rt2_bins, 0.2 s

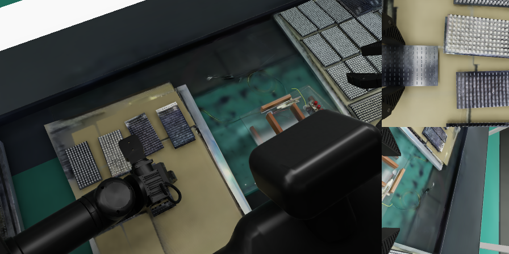R 272 -411 256, 70 41 -58, 41 -90 -14, 108. L 299 163 58, 16 -1 -99, -6 -100 0, 68. Camera 24 212 1000, 37 -22 -90, -52 -86 0

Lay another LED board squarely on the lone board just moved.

0 133 156 122 149 137 136 0 129 128 129 128 127 128 63
